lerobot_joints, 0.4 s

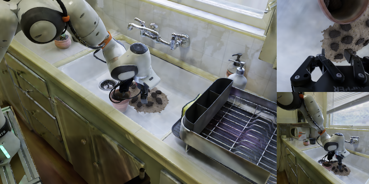R joints -23 37 16 -113 6 162 20, 656 -60 97, 23 16 -96, 57 77 26, 53. Camera 91 -843 918, 43 64 -63, 83 -56 0
{"j1.pos": -23.3, "j2.pos": 37.1, "j3.pos": 16.4, "j4.pos": -113.2, "j5.pos": 6.2, "j6.pos": 161.7, "j7.pos": 20.5, "grip.pos": 63}

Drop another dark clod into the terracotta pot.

{"j1.pos": -26.2, "j2.pos": 40.7, "j3.pos": 19.4, "j4.pos": -108.7, "j5.pos": 8.9, "j6.pos": 159.6, "j7.pos": 16.5, "grip.pos": 62}
